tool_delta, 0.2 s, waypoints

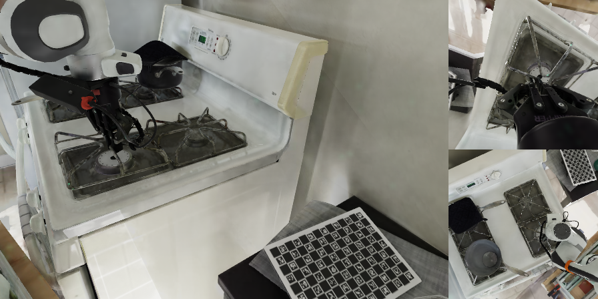R -237 353 568, 3 100 5, -84 0 54, 16. Camera 410, 2 53 85, 100 -4 0

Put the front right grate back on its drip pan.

R496501499500496500484
